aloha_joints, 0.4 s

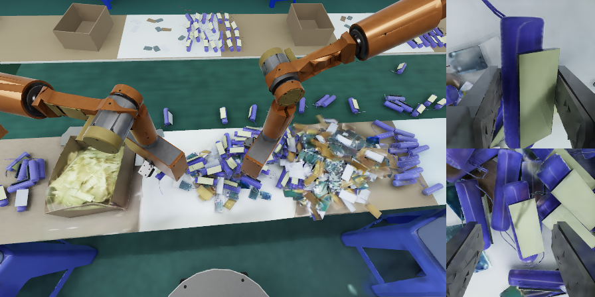R joints 36 72 -22 -100 91 65 47, 537 -149 79, 3 -1 -100, 78 -62 3, 35. L joints -18 71 -5 -110 -79 90 113, 535 115 80, 0 0 -100, 64 77 0, 24. Base. Head -6 62. Camera 296 -5 623, 47 -8 -88, -9 -100 4
[-0.310, 1.242, -0.081, -1.913, -1.371, 1.568, 1.966, 0.28, 0.633, 1.264, -0.392, -1.750, 1.587, 1.129, 0.827, 0.42, 0.000, 0.000, 0.000, -0.105, 1.080]

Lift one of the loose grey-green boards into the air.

[-0.310, 1.242, -0.081, -1.913, -1.371, 1.568, 1.966, 0.20, 0.614, 1.274, -0.434, -1.979, 1.463, 1.082, 0.718, 0.40, 0.000, 0.000, 0.000, -0.104, 1.078]
